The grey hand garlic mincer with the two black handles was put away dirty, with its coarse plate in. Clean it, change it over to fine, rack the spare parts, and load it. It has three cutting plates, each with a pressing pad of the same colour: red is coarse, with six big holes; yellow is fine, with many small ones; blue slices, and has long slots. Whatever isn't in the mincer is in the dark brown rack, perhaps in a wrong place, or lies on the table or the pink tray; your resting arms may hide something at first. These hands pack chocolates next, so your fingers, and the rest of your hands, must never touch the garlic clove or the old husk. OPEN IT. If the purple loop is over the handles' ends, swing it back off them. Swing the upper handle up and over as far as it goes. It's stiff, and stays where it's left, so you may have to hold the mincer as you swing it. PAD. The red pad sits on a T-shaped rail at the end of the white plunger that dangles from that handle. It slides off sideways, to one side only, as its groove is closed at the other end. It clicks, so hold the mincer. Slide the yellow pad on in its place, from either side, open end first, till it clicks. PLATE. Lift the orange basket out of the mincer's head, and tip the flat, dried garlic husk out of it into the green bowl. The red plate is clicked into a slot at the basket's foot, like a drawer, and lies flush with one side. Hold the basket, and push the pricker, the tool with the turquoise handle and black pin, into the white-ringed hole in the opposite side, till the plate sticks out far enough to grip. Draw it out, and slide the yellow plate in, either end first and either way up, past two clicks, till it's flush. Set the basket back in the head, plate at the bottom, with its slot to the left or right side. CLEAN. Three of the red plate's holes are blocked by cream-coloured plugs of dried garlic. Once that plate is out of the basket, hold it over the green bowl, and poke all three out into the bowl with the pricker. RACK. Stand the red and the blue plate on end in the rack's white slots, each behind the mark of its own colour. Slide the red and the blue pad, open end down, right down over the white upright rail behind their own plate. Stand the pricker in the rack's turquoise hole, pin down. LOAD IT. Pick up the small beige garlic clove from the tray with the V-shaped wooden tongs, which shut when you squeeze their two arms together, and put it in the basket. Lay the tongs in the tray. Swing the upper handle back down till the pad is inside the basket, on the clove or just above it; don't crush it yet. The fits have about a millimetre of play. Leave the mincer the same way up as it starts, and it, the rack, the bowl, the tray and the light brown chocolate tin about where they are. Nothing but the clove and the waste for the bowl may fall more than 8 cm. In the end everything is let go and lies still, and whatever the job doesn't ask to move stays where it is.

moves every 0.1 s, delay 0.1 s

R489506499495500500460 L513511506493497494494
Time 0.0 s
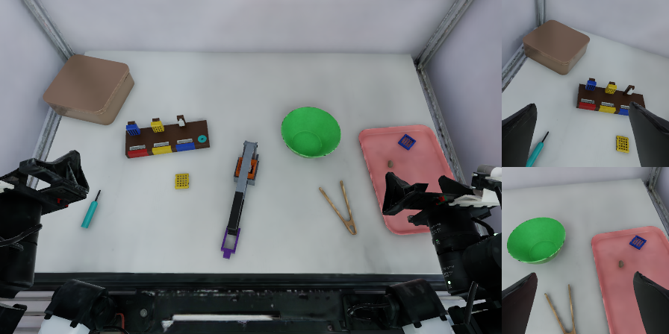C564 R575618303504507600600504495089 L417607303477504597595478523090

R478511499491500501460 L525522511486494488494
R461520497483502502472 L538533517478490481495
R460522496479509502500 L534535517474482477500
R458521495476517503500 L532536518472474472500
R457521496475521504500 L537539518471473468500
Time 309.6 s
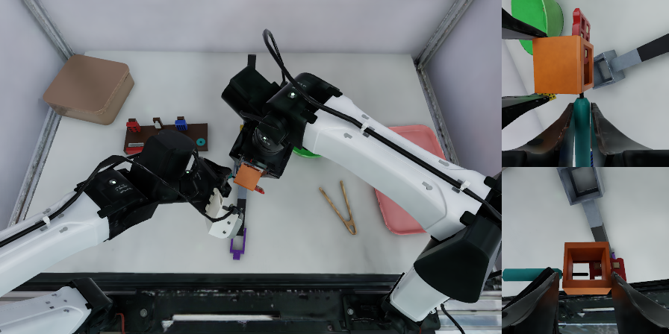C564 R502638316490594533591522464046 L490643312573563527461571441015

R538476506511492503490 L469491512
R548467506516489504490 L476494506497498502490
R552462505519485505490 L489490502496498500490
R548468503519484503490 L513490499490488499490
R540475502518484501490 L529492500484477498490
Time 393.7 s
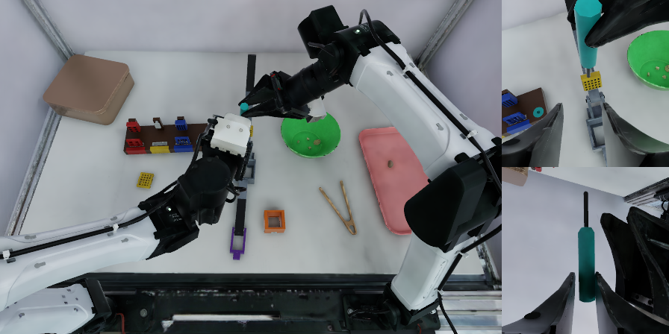C564 R497618335428570497524521405015 L492630329526514596596511473037

L509471501507501494500
L509474500507501495500
L508477500505501495500
L506483500504501496500
L502491500
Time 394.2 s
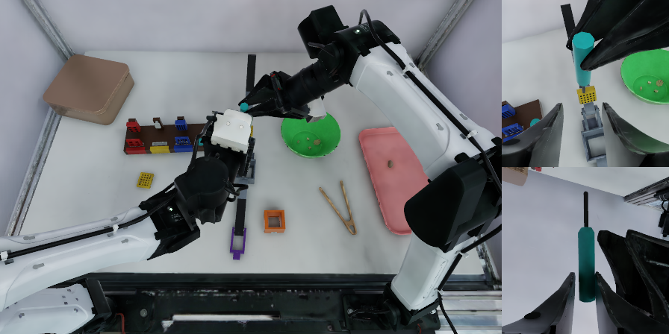C564 R497618335428569497524521405015 L495624329527507596596508473037

L500497500
hold
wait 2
L501502506499500501500
L501503512
L502503515498500502500
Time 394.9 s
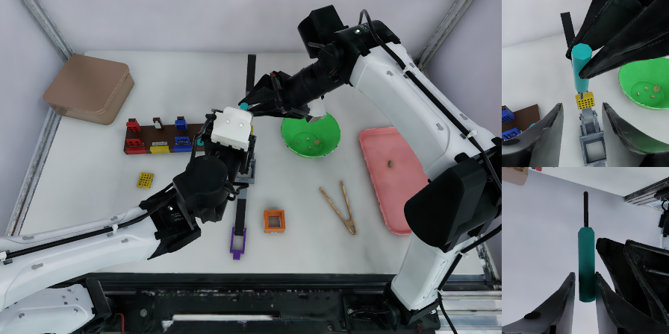C564 R497618335428569497524521405015 L495622330527505596596506473037

L503508516498500503500
L502511516497501504500
L503513514497501504500
L503512513497502503500
L504512513497502503500
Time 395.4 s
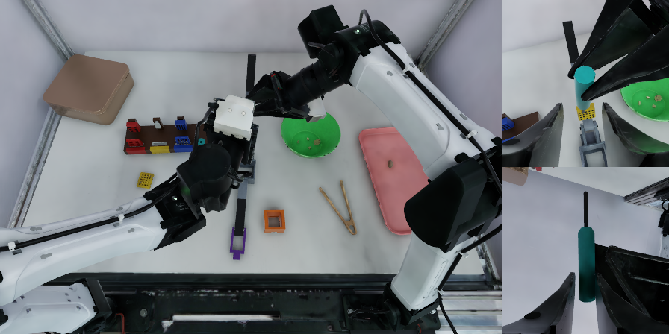C564 R497618335428569497524521405015 L496620334525504597596506474037

L503512512497502503500
L502512510497501503500
L502512507497501503500
L501511505497501503500
L500511505497501503500
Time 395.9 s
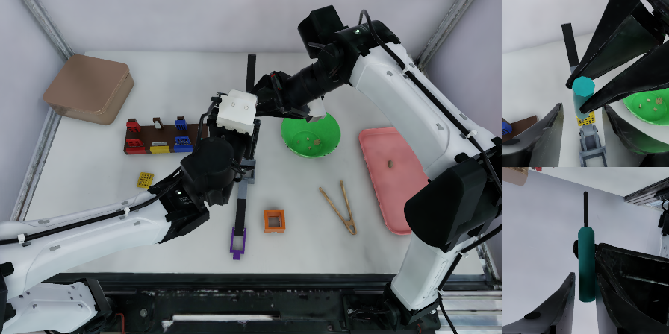C564 R497618335428569497524521405015 L497621336526505597596506474037

L500511504497502503500
L500511504497502503500
L500510504498501503500
L501508502
L501505501
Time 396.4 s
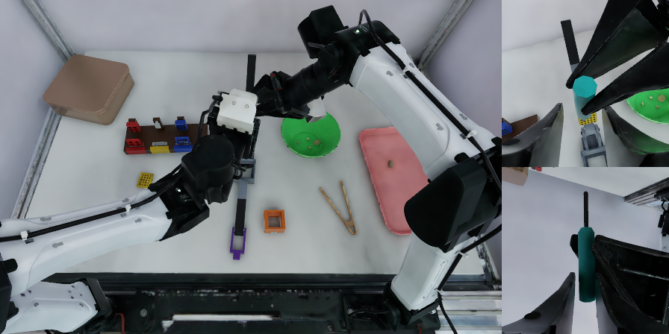C564 R497618335428569497524521405015 L497623337526507596596507473037

hold
hold
hold
hold
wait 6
L499499500500500499468
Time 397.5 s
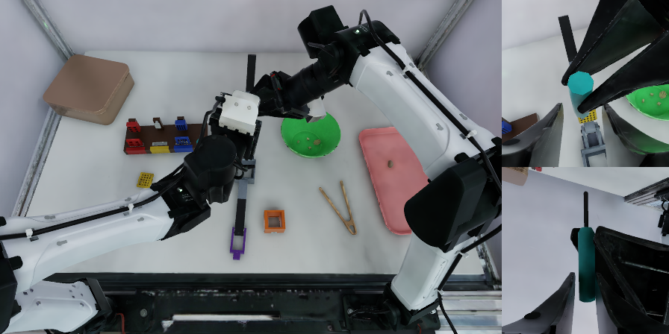C564 R497618335428569497524521405015 L497624338527508596596509472037

L500499500500500499468
L500499499500500499479
L500499499500500499491
L500499500500500499491
L500499500500500499491
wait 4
R500500500500500500516
R500500499500500500516
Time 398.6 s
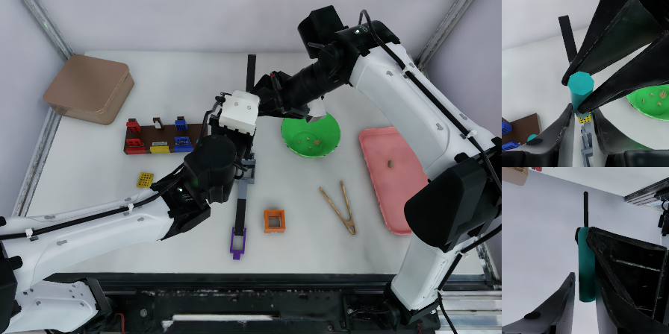C564 R497618335428569497524521405015 L497624338527508596596509472015

R500500499500500500514
R500501498 L500498500
R501501498 L500498500
R501501498 L500498500
R501501498
R501501498 L500498500
R501501498
R511492499
R522483500
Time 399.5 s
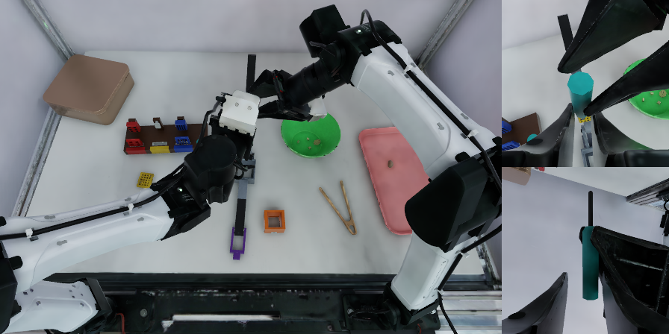C564 R498618336428569498523521405029 L497624338527508596596509472015

R525481497503497499539
R523480496507494500539
R513494490518483501527
R507505483527474501500
R506516477539464502500 L488506506498497500490
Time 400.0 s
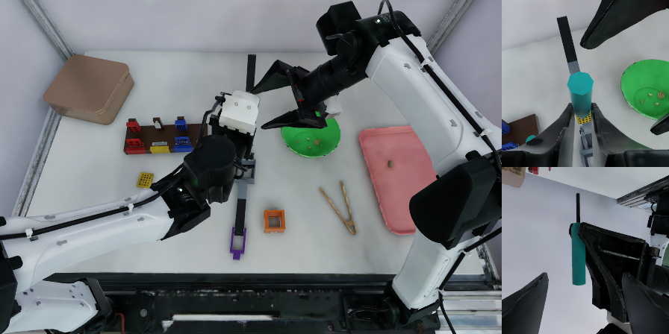C564 R505617334430571495530523407068 L497624338528508596596508472015

R508526475546458503500 L477511512497495500490
R508529478553454504500 L464521519495492500490
R506530481557451505500 L456532522492490500490
R504531483559449505500 L465534514492493500490
R504532484560449505500 L478531507493497501490
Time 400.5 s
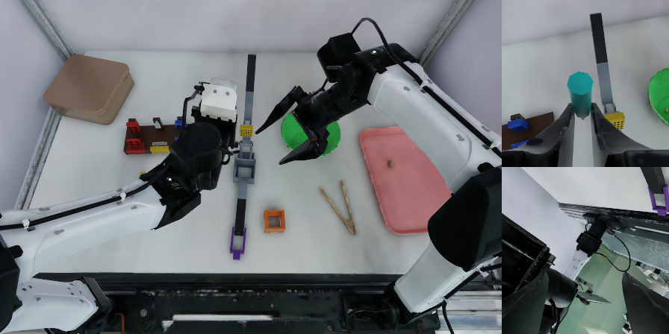C564 R510629320431572491565556448068 L486626345516509598598505483015

R505534486561449505500 L493525499494501501490
R506535488561450505500 L499522496495502502490
R506535491562450505500 L500520496496502503490
R505535493562450505500 L499521496496502503490
R504536495562450504500 L488532502494499503490
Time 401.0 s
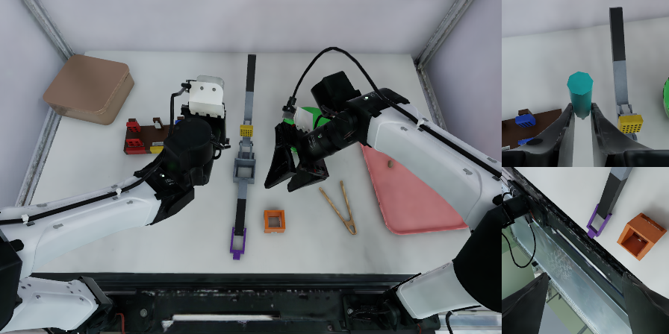C564 R514644306431571491567569528068 L482629347513511599599502486015

R504535496561451504500 L479543508492496502490
R502532500558455504500 L476547510491494502490
R501528504554459505500 L481547507491495502490
R499521509548465505500 L492538501493499502490
R497517511542470504500 L497528498495501502490
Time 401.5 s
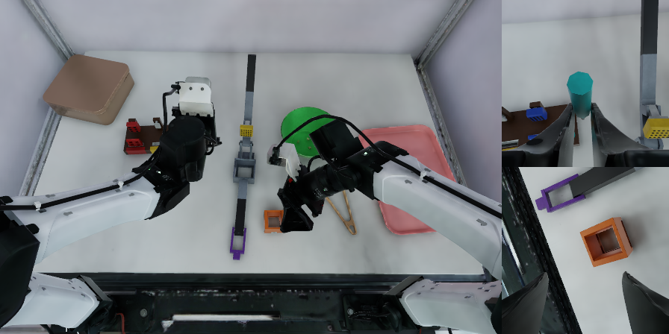C564 R519659295431572492530538587068 L475636351506516599600501494015

R496513512537474504500 L499523497496501502490
R495512511534477503500 L500522497495501502490
R494506514526484503500 L494532499494499502490
R493500517520490503500 L488542502492497502490
R492495519514495503500 L482558505490494502490
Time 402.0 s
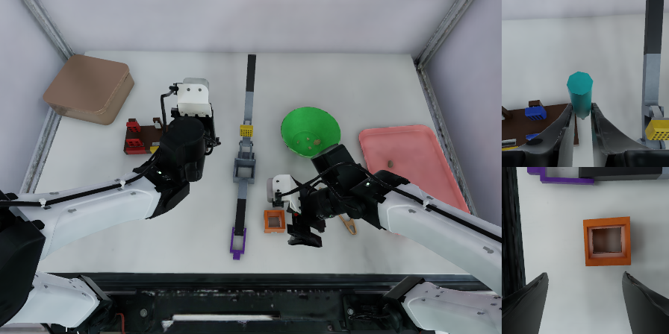C564 R520665292430572494500508600068 L473638352504516599600499496015

R493496518511498502500 L478569506489492501490
R494496515509499501500 L481566504490492501490
R494496515508500501500 L484557501491493500490
R495497512506500501500 L489536498495495500490
R495497509504500501500 L492522497497497500490
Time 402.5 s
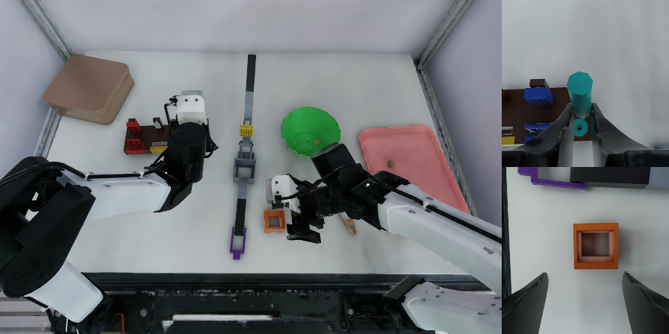C564 R520665295430571498498502600068 L468655356497525597600499503015

R496498506 L494516495498498501490
R497499503 L494517494497498502490
R498499502 L493519493496498503490
L493520493495498504490
L494519494495499504490
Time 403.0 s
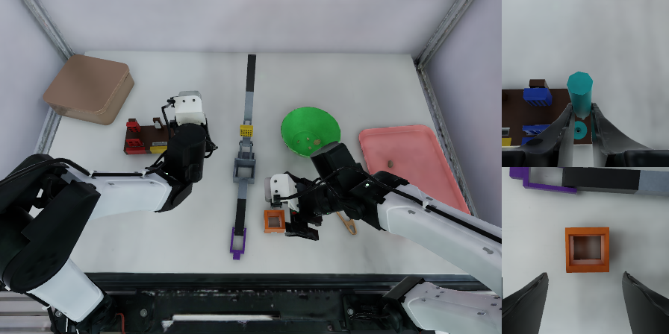C564 R519665296429571500498498600068 L468656356496524597600496505015

R499498501 L496513496497499503490
R499498501 L498507497
R500498501 L499503498
hold
hold
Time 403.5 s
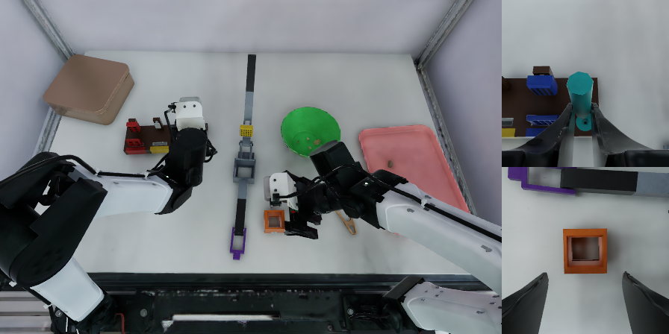C564 R518664297429571500498498600068 L466660355494527596600499507015

hold
R501501498
R501501498
R501501498
R501501498
R501501498
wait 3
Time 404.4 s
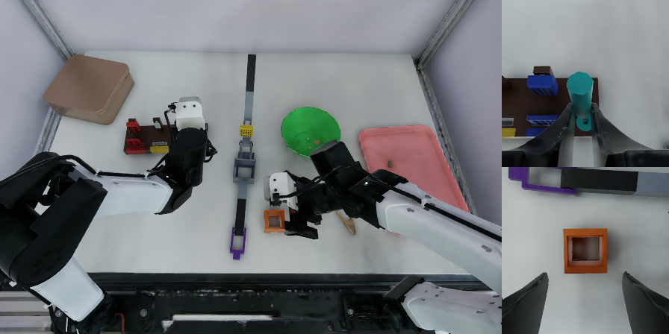C564 R518664297429571500498498600068 L466660355494527596600499507015

L503500499499501500490
L505501498499502500490
L505501498
L505499498
L505499498
L505499498
L505499499
L505499499
L505499499
L504498499
L503498500
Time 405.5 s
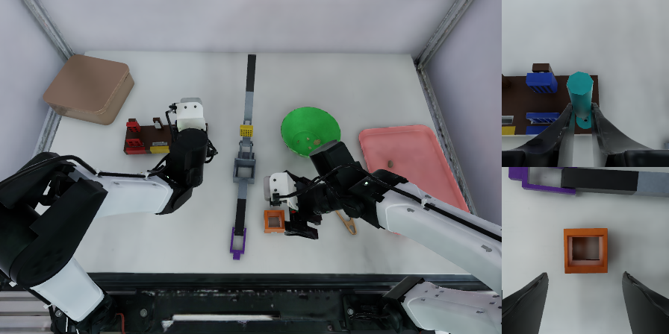C564 R518664297429571500498499600068 L466661354494528596600500506015

L502498500
L502498500
L502498501
L501498501
L501498501
L501498501
L501498501
L500498501
L500498501
L500498501
L500498501
L500498501
L500498500
L500498501
L500498500
L500498501
L500498501
L499501501
L499504502
L498506503
L498506502
L497506502
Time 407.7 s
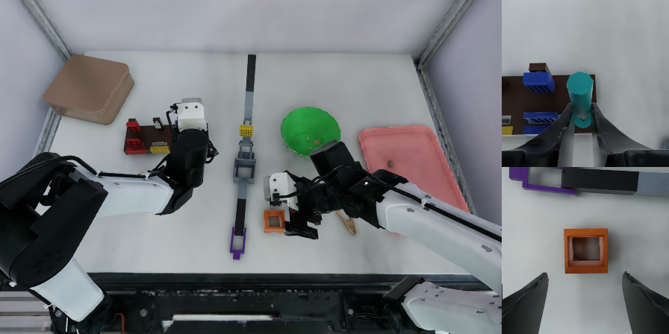C564 R518664297429571500498499600068 L467661354495528596600499505015

L497507501
L497508501
L497508501
L497508501
L497508500
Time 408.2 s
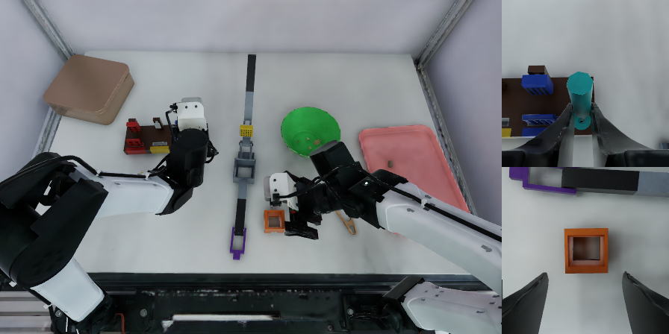C564 R518664297429571500498499600068 L467660354496527596600499505015

L497508500
L497506499
L497503499
L497502499
L498502500
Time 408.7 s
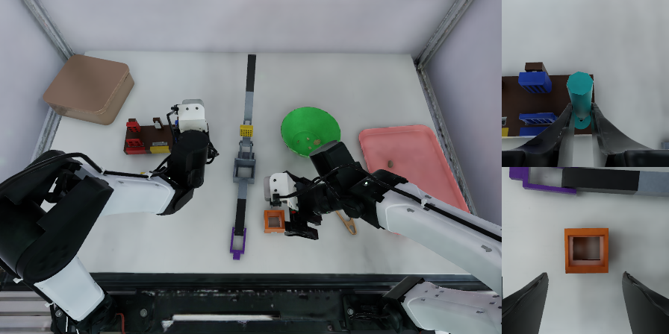C564 R518664297429571500498499600068 L467662354496527596600499505015

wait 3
L501501499
L502502499
L502503499
L502504499501500500490
L502505499
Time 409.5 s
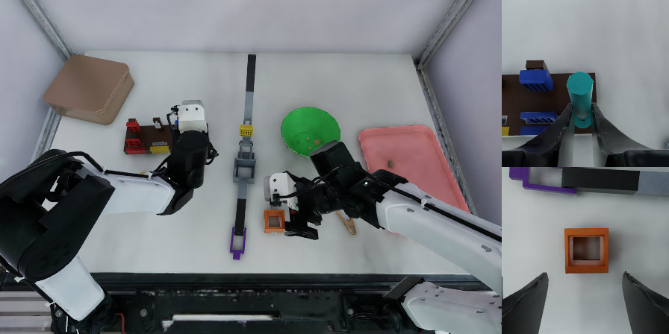C564 R518664297429571500498499600068 L467663354495528596600499505015

L502505499
L502506499
L502507499
L502506499
L502507499
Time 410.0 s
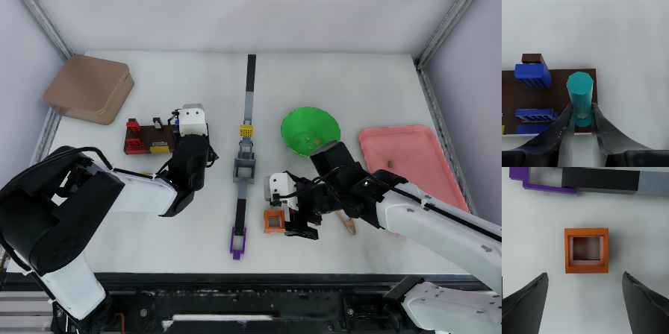C564 R518664297429571500498499600068 L467666354495527596600499505015

L502506500
L502506500
L502503500
L502502499
L502502499
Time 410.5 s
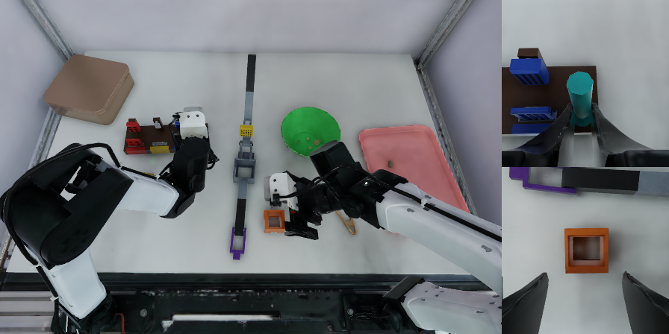C564 R518664297429571500498499600068 L467668354495527596600499505015

L502502499
L502502499
L502502499
L502502499
L501502499
hold
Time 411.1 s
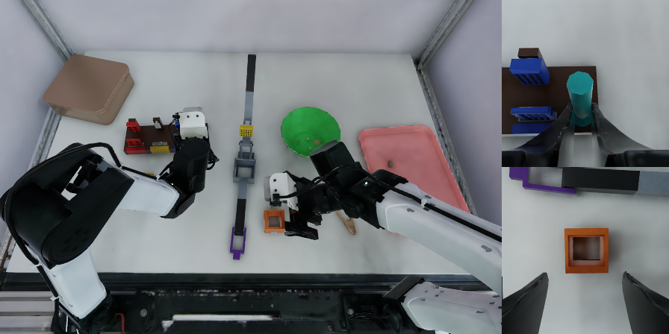C564 R518664297429571500498499600068 L467668355495526596600498505015

hold
hold
L500500500
L500500500500500500490
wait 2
L500500500500500500516
L500500500500500500516
L500500500500500500514
L500498500
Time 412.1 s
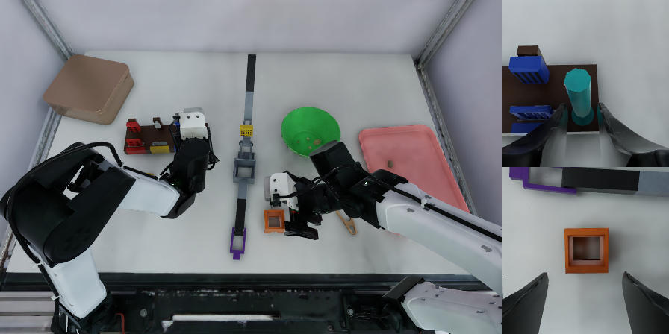C564 R518664297429571500498499600068 L467669354495527596600499506029

L500496500
L500496500
L500496500
L500496500
L500497500
L501495492
L501492483
L502490476
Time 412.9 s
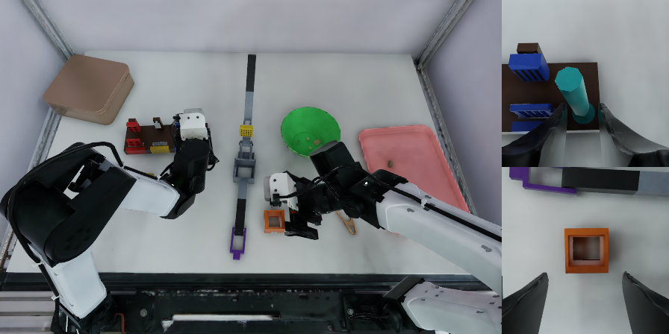C564 R518664297429571500498499600068 L466670353495528596600500505030

L503484475501500499500
L501483481500499500528
L498487485497498501528
L495492488493498503520
L495495487491499504500
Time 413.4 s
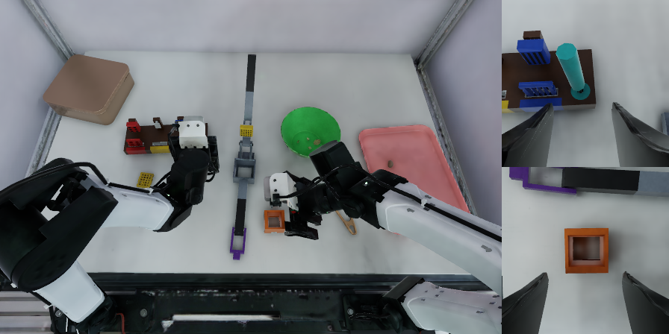C564 R518664297429571500498499600068 L468665346497528596600500503057

L495496486489499505500
L496494487488500506500
L496493487486500506500
L496490489486501506500
L495491487484501506500
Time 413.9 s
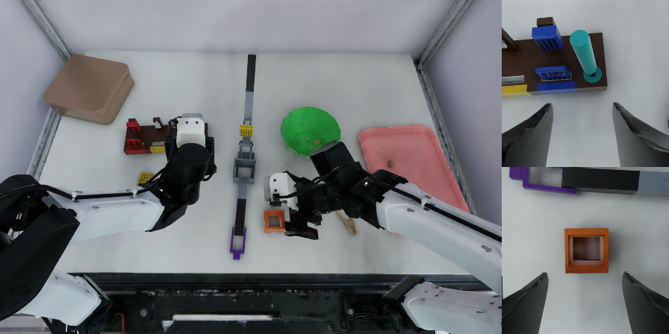C564 R518664297429571500498499600068 L465663341494539592600508503058

L493494485482502506500
L490497483480502506500
L488498482480502505500
L489499486484501503500
L491500491489500502500
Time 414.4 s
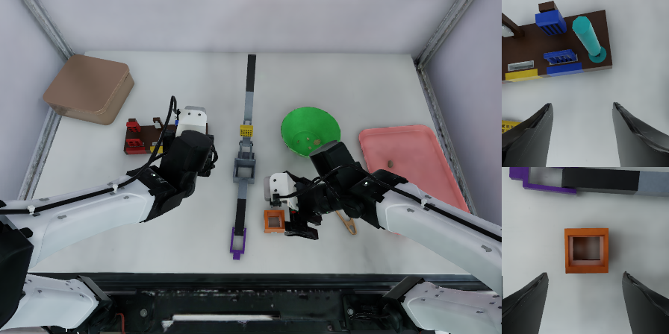C564 R518664297429571500498499600068 L463661337494555583599516497058

L495499494493500500500
L498496498496499499500
L495493498494499499500
L491492496490499499500
L480494490481500500500
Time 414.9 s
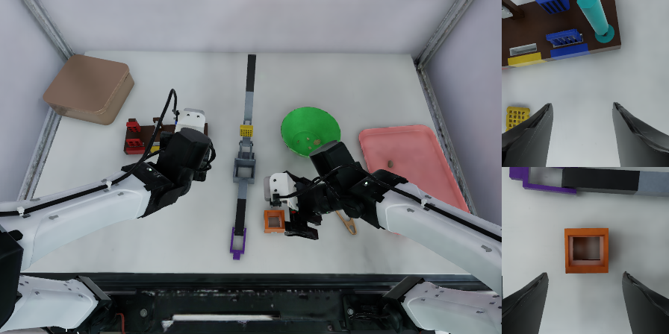C564 R518664297429571500498499600068 L461662334493563577598518494058

L471500482473501500500
L475503481476502501500
L484505481482503501500
L495505483488504501500
L499501489493504501500
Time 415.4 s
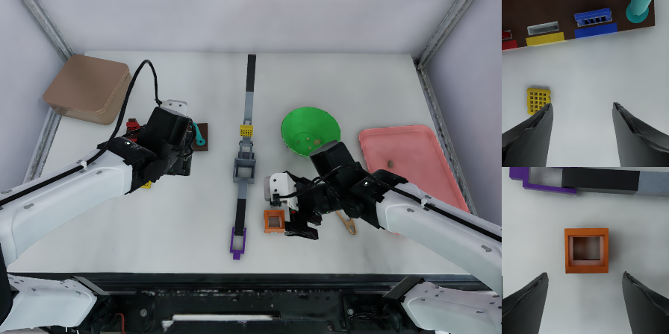C564 R518664297429571500498499600068 L452662331492579561599516493058

L496499493493503500500
L492498494491503499500
L478504491483503497500
L465511487476502496500
L459518484473503495500
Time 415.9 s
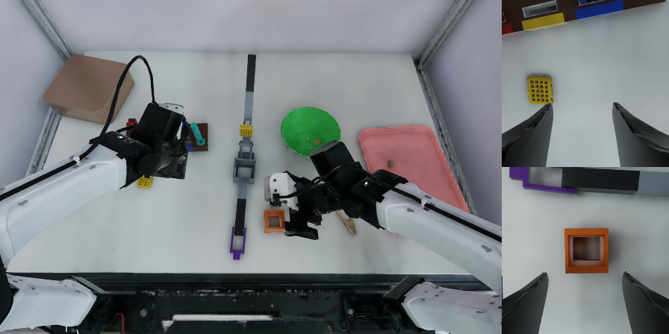C564 R518664297429571500498499600068 L448663328494585552599512491058

L461525481471504494500
L468527479472506494500
L473524481475506493500
L486515485483506494500
L495508489489506496500
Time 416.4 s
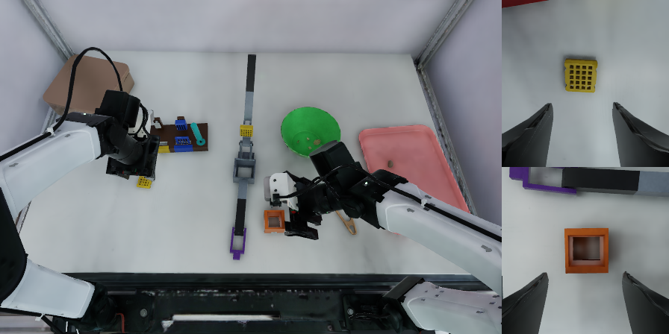C564 R518664297429571500498499600068 L432670325498597526600504493058

L503503492493506497500
L504502495495505498500
L503502496496504498500
L503503496496503499500
L502503496496503499500
